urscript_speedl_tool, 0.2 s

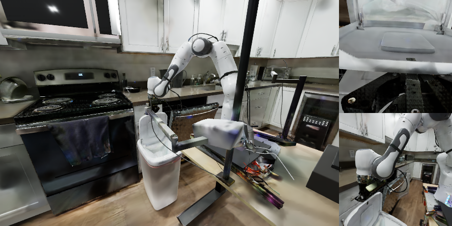R -146 437 1116, -4 100 8, -85 1 -52, 0. Camera 323, 0 34 94, 100 0 0

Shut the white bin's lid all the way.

speedl(in_tool([0.139, 0.001, 0.011, 0.00, 0.17, -0.01]), a=5)
rq_move(255)
